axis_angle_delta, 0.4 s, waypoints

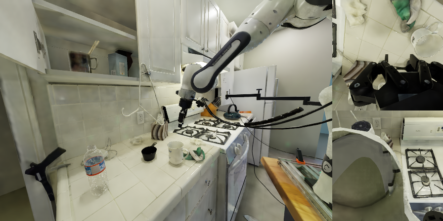R 590 -80 186, 23 -5 -97, -13 99 -8, 52. Camera 375 531 376, 45 -88 -15, -89 -45 -3

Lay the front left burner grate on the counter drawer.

position: -7.1 -15.2 -1.2; rotation: 0.14 0.50 -0.85 11.9; gripper: 5.2
